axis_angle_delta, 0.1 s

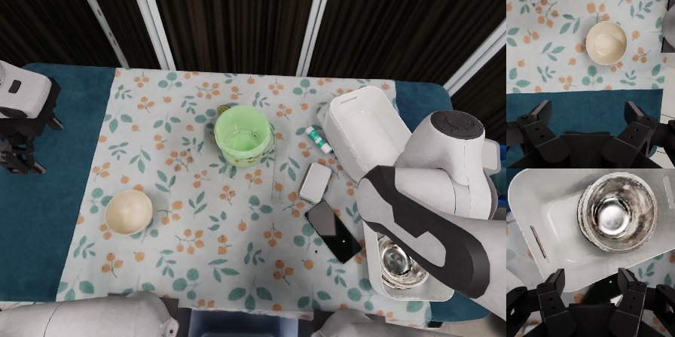R 275 -303 130, -17 -9 -98, -95 28 14, 62. L 311 402 288, -5 1 -100, -100 1 5, 85. Camera 80 7 838, 37 1 -93, 8 -100 2

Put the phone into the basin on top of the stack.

right position: 0.3 4.8 0.3; rotation: -0.29 -0.02 -0.96 13.7; gripper: 8.5
left position: 0.0 0.0 0.0; gripper: 8.5
